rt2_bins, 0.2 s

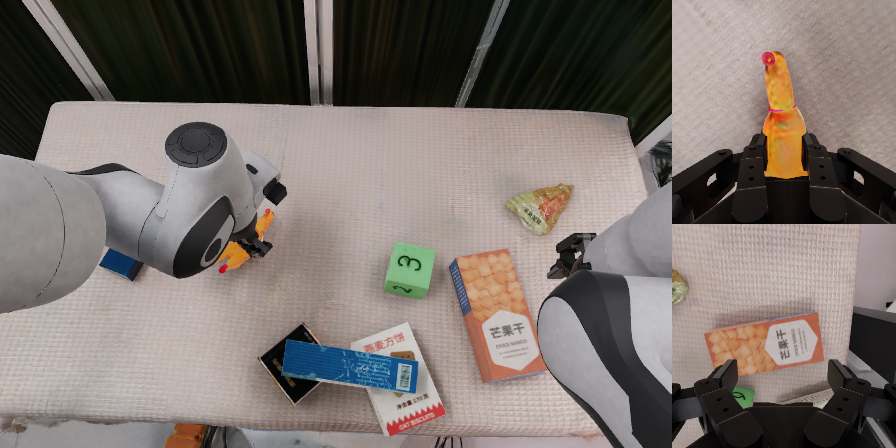R 320 -316 205, 0 0 -100, -100 0 0, 80. L 473 137 38, 0 0 -100, -63 -77 0, 26. Camera 169 -20 847, 39 0 -92, 0 -100 0

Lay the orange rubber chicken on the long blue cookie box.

0 128 128 128 128 128 128 16 113 114 146 128 128 108 255
